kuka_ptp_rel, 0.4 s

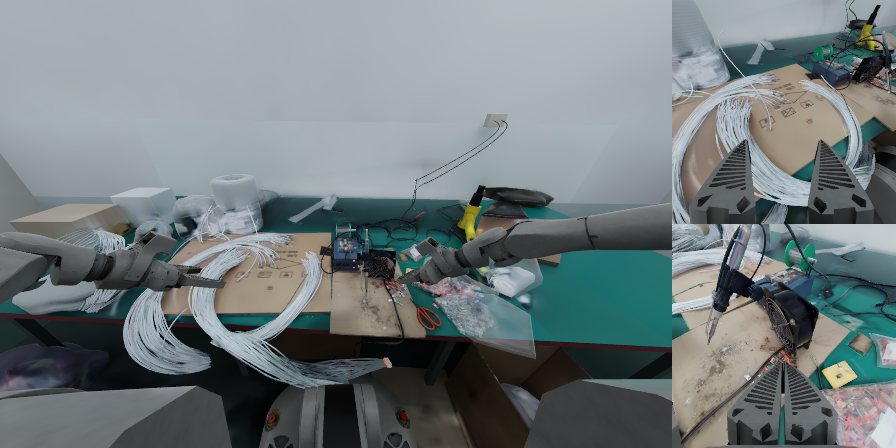R joints 54 -73 -157 -107 77 -14 14, 404 -243 58, 44 46 -78, 71 -70 -1, 1. L joints 96 54 -43 -119 -25 59 -57, 333 419 144, 61 -36 -71, -50 -87 0, 119. Base. Camera -129 24 586, 88 -2 -47, -2 -100 1

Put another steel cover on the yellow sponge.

R: PTP_REL {A1 -6.37, A2 6.26, A3 3.63, A4 14.02, A5 -1.43, A6 6.57, A7 12.28}
R: GRIP(0.0)
